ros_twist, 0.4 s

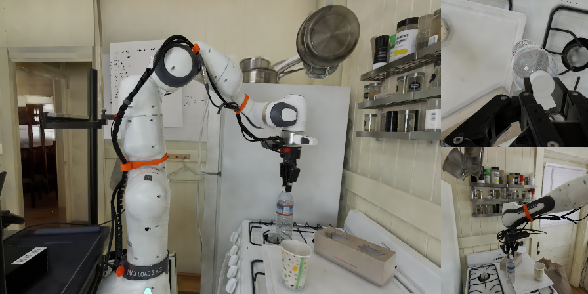R 498 122 269, -3 -1 -100, 13 99 -1, 27. Camera 57 -621 488, 22 97 -9, 97 -22 5

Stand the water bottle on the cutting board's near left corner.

twist: {linear: {x: -0.034, y: -0.108, z: 0.002}, angular: {x: -0.02, y: 0.00, z: -0.08}}
gripper: {position: 0.000}
